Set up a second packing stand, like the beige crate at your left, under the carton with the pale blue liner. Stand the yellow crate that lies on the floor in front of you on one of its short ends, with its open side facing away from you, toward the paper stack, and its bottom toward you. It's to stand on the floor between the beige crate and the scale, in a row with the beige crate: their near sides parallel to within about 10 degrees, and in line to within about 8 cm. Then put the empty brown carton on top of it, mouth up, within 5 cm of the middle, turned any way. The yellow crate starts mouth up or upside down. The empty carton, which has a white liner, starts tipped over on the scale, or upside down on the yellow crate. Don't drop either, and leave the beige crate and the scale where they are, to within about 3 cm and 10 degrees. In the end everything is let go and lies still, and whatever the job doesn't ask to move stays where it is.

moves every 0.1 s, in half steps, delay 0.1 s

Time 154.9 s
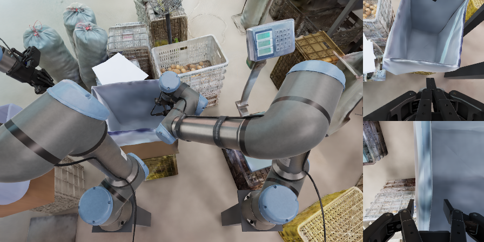C562 R480721395494595530402499482053 L372671379546589501530486406001

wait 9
R499480498
R499458496
R500420494
R500400492
R501382490
R499384489
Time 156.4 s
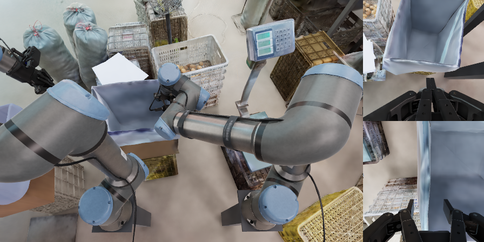C562 R481707394494595530402500482053 L372671379546589501530486406001

R499382489
R499384489
R500424494
R499466498
hold
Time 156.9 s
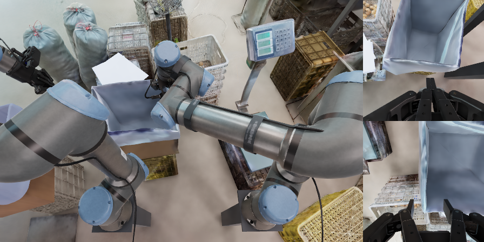C562 R481684392494595530402499482053 L372671379546589501530486406001

hold
hold
hold
hold
hold
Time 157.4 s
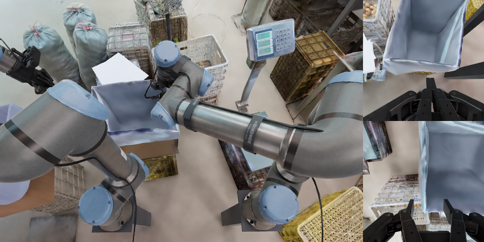C562 R481684392494595530402499482053 L372671379546589501530486406001

hold
hold
hold
hold
hold
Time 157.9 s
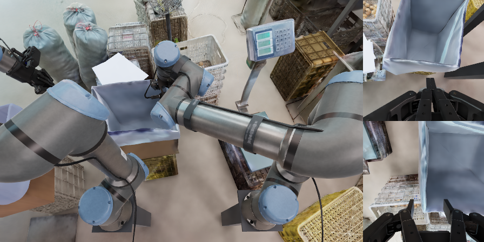C562 R481684392494595530402499482053 L372671379546589501530486406001

hold
hold
hold
hold
hold
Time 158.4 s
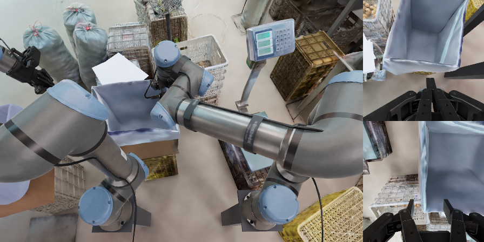C562 R481684392494595530402499482053 L372671379546589501530486406001

done
